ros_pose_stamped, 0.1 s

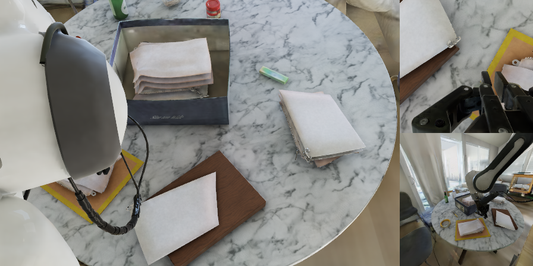R 403 110 105, -35 -18 -92, 6 98 -21, 14. Camera -10 -192 869, 55 10 -83, 5 -99 -9
pose: {position: {x: 0.4027, y: 0.1103, z: 0.1053}, orientation: {x: -0.048, y: -0.979, z: 0.099, w: 0.174}}
gripper: {position: 0.0137}

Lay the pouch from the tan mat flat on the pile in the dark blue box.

pose: {position: {x: 0.3830, y: 0.1218, z: 0.1120}, orientation: {x: 0.057, y: -0.988, z: 0.061, w: 0.130}}
gripper: {position: 0.0142}
